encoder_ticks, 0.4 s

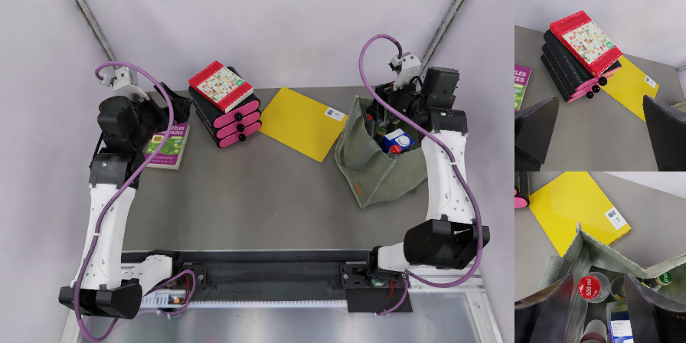R joints -9 81 88 -40 -26 -16, 400 -300 314, 81 33 -48, 38 -93 -1, 55. L joints -5 61 78 -28 6 -26, 344 247 395, 97 -17 -20, -7 -89 45, 86. Camera -172 13 959, 49 3 -87, 0 -100 -4
1943,2966,3053,1595,1747,1861,55,1994,2745,2937,1731,2112,1756,86

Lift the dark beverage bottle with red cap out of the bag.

1946,2968,3055,1593,1740,1856,54,1994,2745,2937,1731,2112,1756,86
